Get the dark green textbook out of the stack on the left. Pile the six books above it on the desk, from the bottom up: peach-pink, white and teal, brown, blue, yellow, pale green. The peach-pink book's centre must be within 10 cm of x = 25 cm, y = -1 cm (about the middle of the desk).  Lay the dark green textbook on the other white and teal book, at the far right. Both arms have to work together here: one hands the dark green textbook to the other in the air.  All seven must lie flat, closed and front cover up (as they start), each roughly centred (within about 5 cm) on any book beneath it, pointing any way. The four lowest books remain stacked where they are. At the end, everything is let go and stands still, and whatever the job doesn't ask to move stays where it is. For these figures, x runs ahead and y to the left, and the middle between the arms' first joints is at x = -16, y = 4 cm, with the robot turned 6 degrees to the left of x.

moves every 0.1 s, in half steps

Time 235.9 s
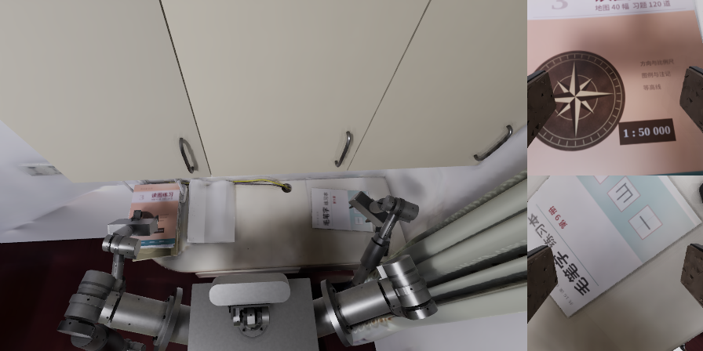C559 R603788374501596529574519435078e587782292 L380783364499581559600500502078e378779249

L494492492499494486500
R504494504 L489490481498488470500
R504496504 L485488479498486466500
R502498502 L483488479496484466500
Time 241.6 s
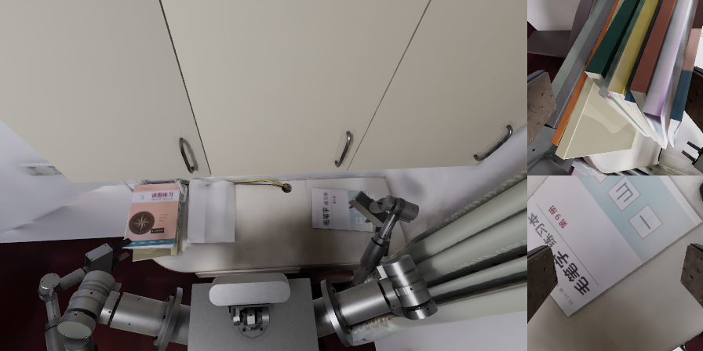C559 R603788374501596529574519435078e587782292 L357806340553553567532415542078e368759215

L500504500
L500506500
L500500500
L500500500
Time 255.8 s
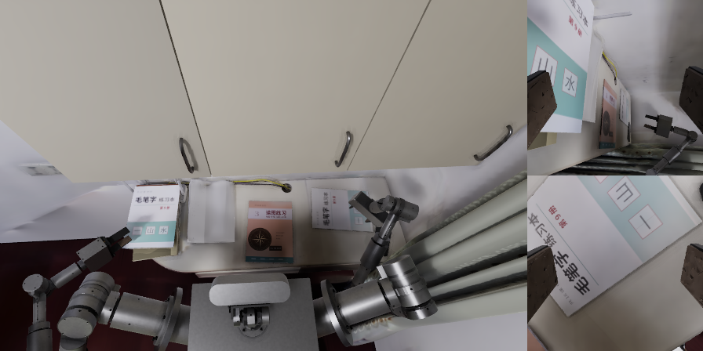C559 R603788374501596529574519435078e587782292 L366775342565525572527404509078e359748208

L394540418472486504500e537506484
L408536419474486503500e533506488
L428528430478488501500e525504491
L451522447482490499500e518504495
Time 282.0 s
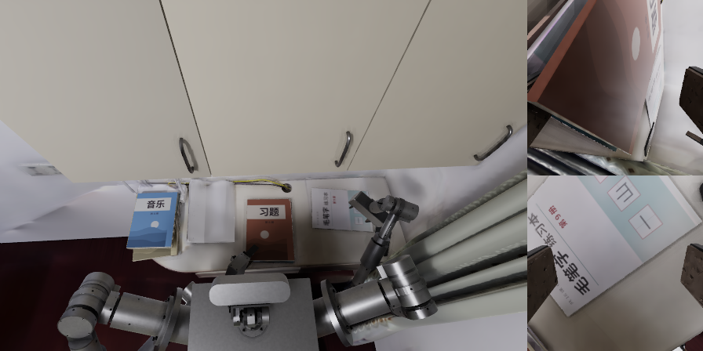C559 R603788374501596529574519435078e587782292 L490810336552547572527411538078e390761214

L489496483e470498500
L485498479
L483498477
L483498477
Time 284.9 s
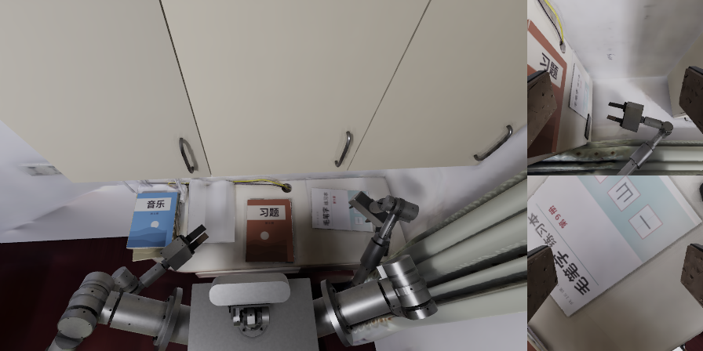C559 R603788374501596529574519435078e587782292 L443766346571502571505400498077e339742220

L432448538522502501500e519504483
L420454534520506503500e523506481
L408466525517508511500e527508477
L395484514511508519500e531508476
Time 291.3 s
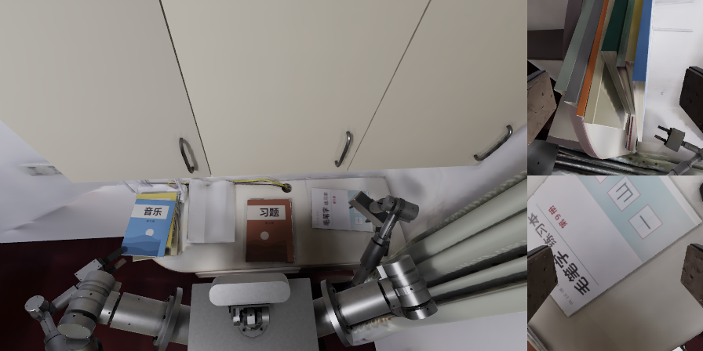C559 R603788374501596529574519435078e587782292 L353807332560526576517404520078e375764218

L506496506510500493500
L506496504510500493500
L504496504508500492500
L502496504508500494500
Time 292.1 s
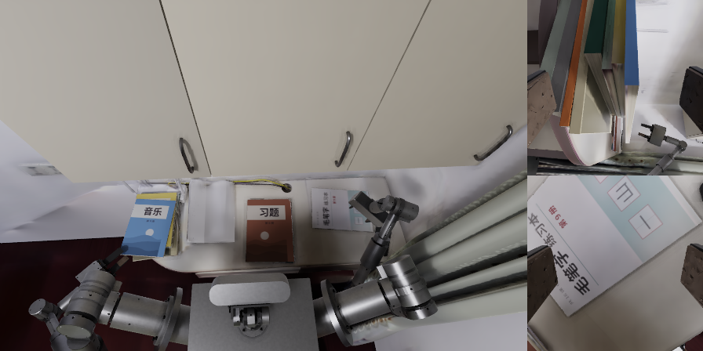C559 R603788374501596529574519435078e587782292 L355805333562511578508401508078e376767222

L504496504506500494500
L504496504506500492500
L502498504508500492500
L502498506508500494500
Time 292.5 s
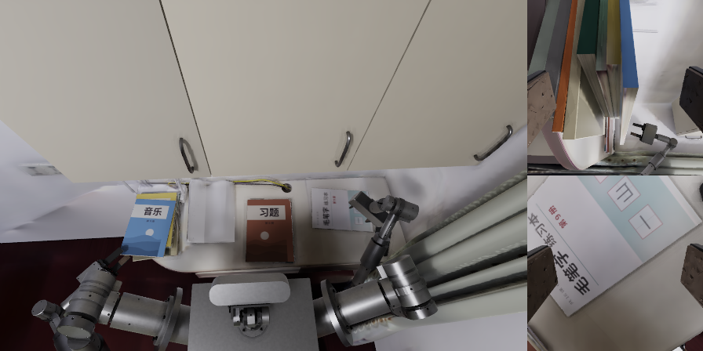C559 R603788374501596529574519435078e587782292 L355805334562504578503400503078e376769224

L504496504506500496500
hold
hold
hold
hold
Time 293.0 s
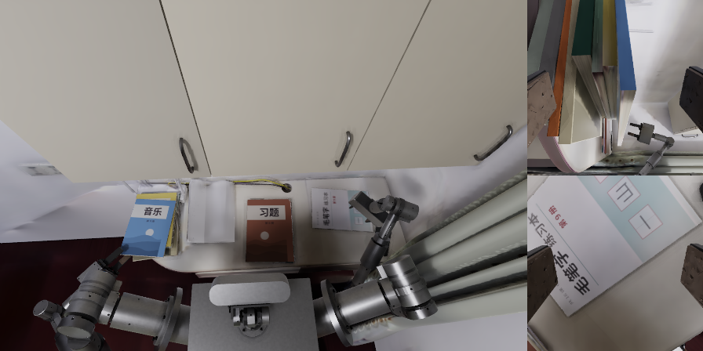C559 R603788374501596529574519435078e587782292 L356804334562502578502400501078e376769225

L500500500502500500460
L500500500500500500460
L500500502500500498460
L500500500500500500460
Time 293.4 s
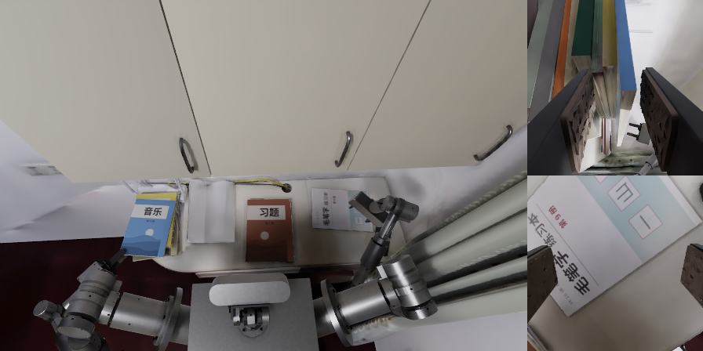C559 R603788374501596529574519435078e587782292 L356804335562501578501400500017e376770225

L498500500500500500473
L500502500500500500494
L500500502500500500494
L500500500500500500494
L512460499
L522420497
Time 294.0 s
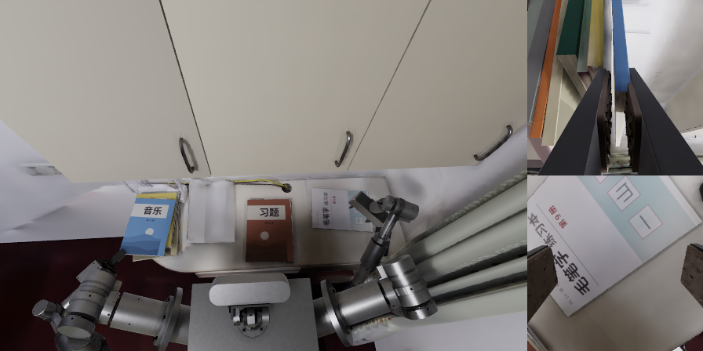C559 R603788374501596529574519435078e587782292 L357799335562502579501400501007e377769224

L548418493502510500494
L571436492502518500494
L579440492502520500494
L579440492500518500494
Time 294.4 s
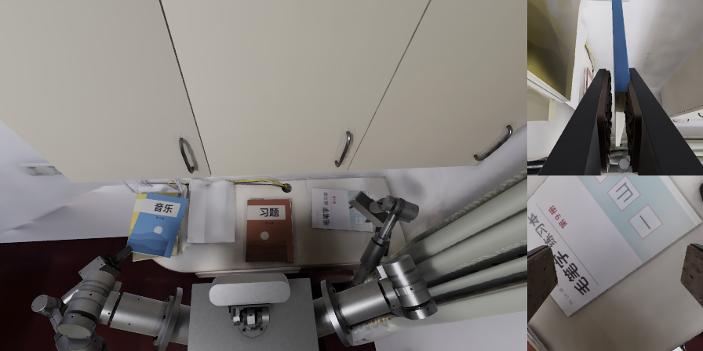C559 R603788374501596529574519435078e587782292 L371785333570501571501400500007e381766219

L577442492500518500494
L577442492502520498494
L576440494502520498494
L576438494500520500494
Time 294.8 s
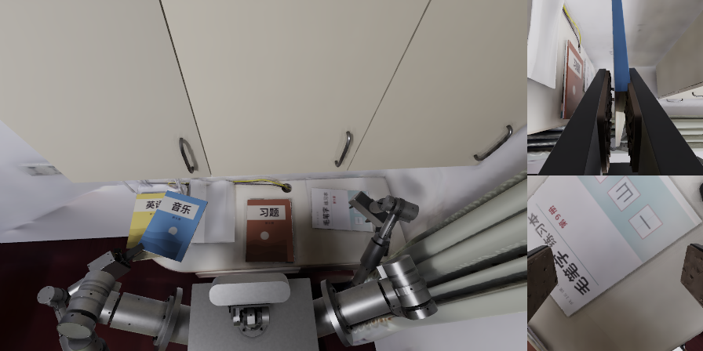C559 R603788374501596529574519435078e587782292 L388773332580501560500400500007e383765216

L542466494500510500494
L512490499
hold
hold
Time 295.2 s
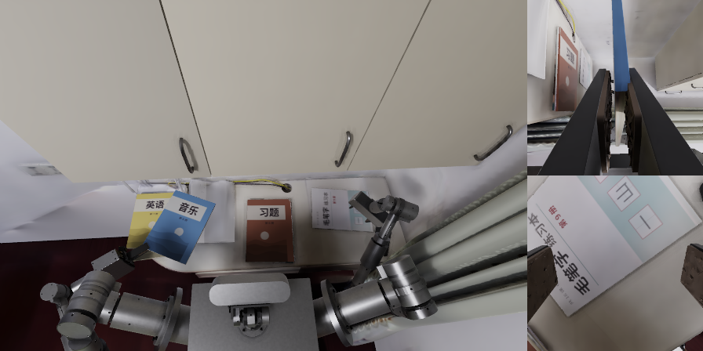C559 R603788374501596529574519435078e587782292 L392770331582501557500400500007e384764216

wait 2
L504498504e500500500
L513496515506498498494e498500500
L524494529510496497494e496498500
L538492542512494493494e494498502
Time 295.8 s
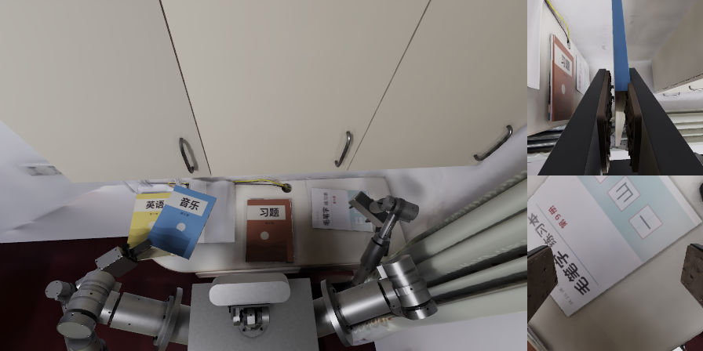C559 R603788374501596529574519435078e587782292 L395769336581496559499400495007e384764216

L551492553515492491494e494498502
L561494559515490489494e492498502
L571498562515488489494e492498504
L583504563511486489494e494498504
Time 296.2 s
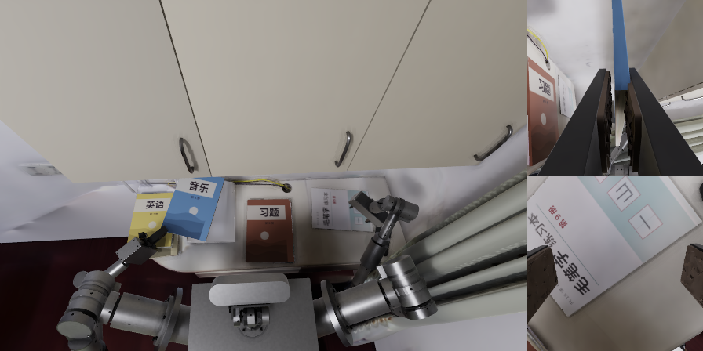C559 R603788374501596529574519435078e587782292 L409768349574482565492402483007e382763216

L589514559507484490494e496498502
L597526551500482492494e498498502
L612538540494484494494e498496500
L617550526490484499494e498498500
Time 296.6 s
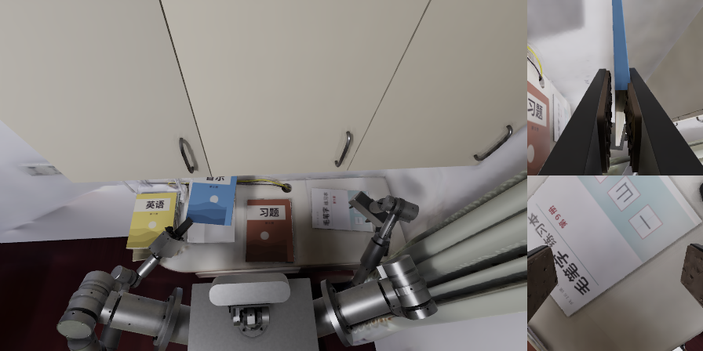C559 R603788374501596529574519435078e587782292 L431775360564480574491402482007e382763217

L622560511484486503494e500498500
L633566491480492505494e502498502
L636570473479496509494e502500502
L632572459477500511494e504500502
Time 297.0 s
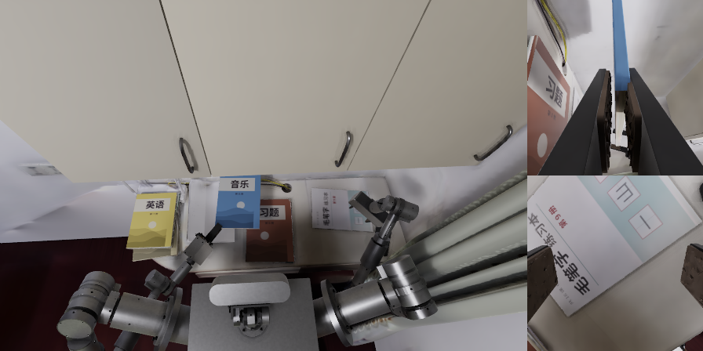C559 R603788374501596529574519435078e587782292 L459790357560495580497400495007e382763217

L623568447477504513494e504500502
L616562438479506515494e504500500
L598550437483508513494e504500500
L579540442487508511494e504500500
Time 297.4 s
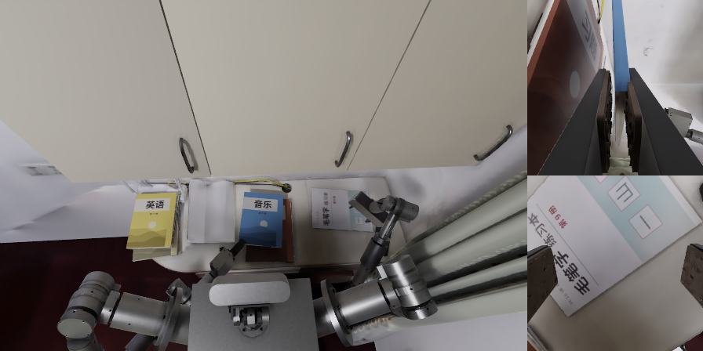C559 R603788374501596529574519435078e587782292 L481802344563512577508401509007e382763217

L561528453489506509494e504500500
L532514472494504506494e502498498
L511504489e500500500
hold
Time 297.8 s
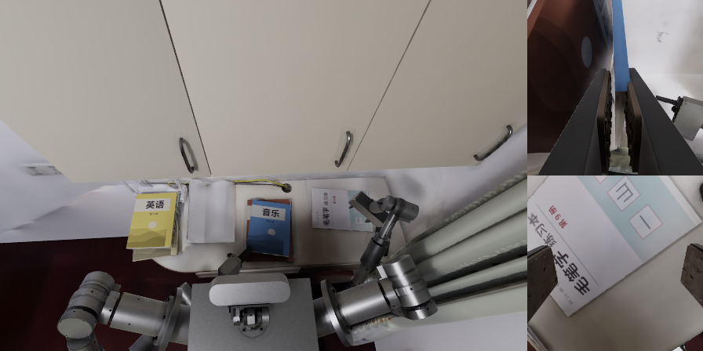C559 R603788374501596529574519435078e587782292 L487805339564518575512402513007e383763217

hold
hold
hold
L504504502494500506540
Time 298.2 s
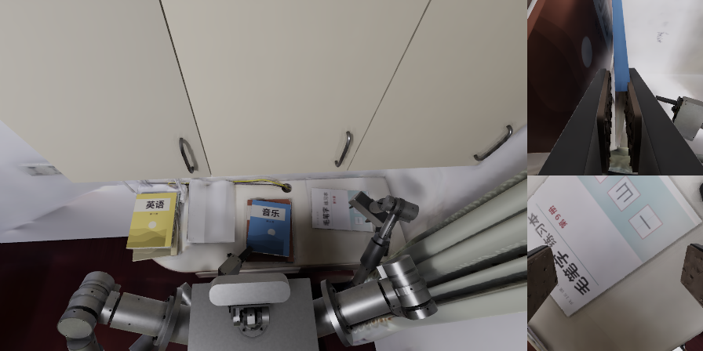C559 R603788374501596529574519435078e587782292 L488805339564519575512402514014e382763218

L506508504485500511540
L506504506485500513540
L506504506485502513533
L504508506485502513520
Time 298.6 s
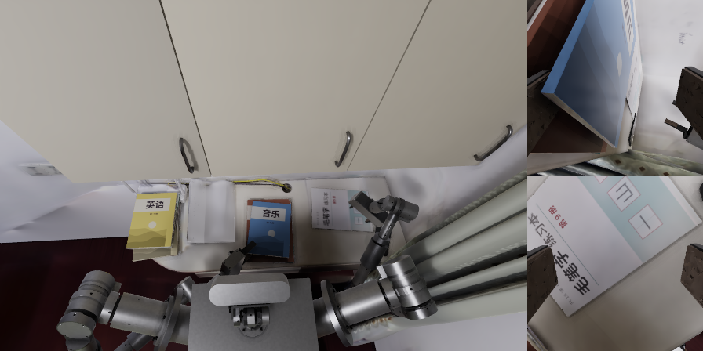C559 R603788374501596529574519435078e587782292 L489807341561533572521406526075e374768228

L506508506485500515500
L506508504485500515500
L506506506485500513500
L496502496492500508500e482512539
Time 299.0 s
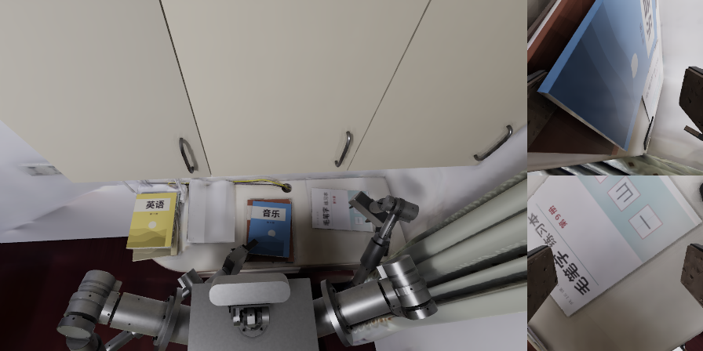C559 R603788374501596529574519435078e587782292 L490808341557546568530411535077e371772238

L487496483e469496512
L481498479
L481502479
L481500479
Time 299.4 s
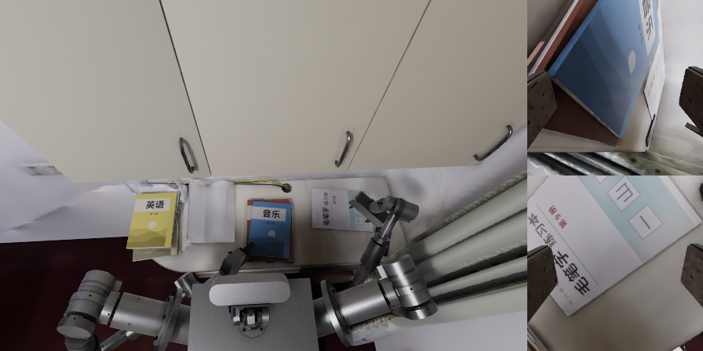C559 R603788374501596529574519435078e587782292 L486807338557547567530412535077e366770238

L475480473
L470462466e461474480
L447446489506502492500e428464492
L425438514517504485500
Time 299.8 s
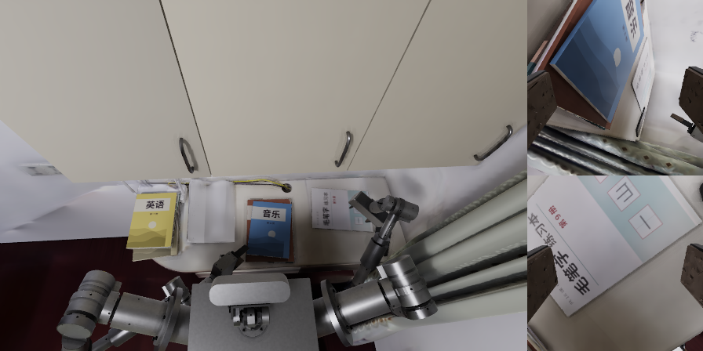C559 R603788374501596529574519435078e587782292 L478797334561541568526409532077e356764234

L417438521519506485500
L417438519519506485500e419434483
L415438521519504485500
L415436521519504483500
